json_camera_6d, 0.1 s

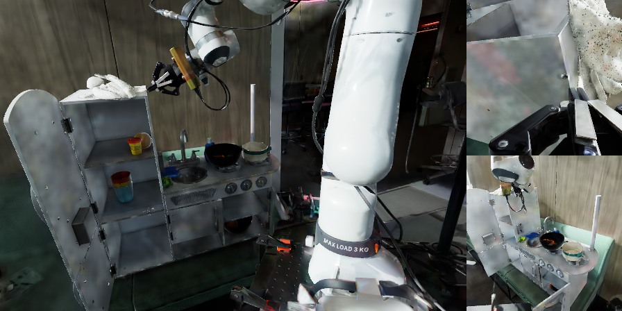R -297 -240 844, -89 42 17, -46 -85 -25, 5. Camera 418, -4 -95 -31
{"arm": {"position": [-0.297, -0.240, 0.844], "rotation": [-0.041, 0.303, -0.952, -0.455, -0.854, -0.253], "gripper": 0.005}}

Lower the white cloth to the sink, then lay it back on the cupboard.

{"arm": {"position": [-0.294, -0.237, 0.845], "rotation": [-0.044, 0.302, -0.952, -0.458, -0.853, -0.250], "gripper": 0.000}}
